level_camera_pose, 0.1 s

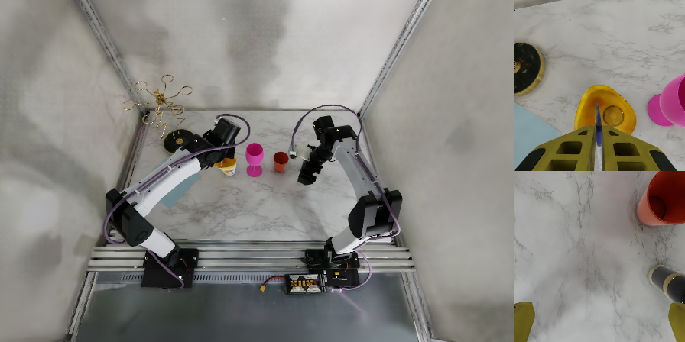R 187 771 454, -32 94 9, 29 1 96, 89. L -116 698 519, -2 70 71, 99 13 -10, 3. Camera 948, 1 87 50, 100 -1 0
R547693363468594509529501596089 L471674380498570571599513490003

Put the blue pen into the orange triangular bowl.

L472672396496554584600497506000
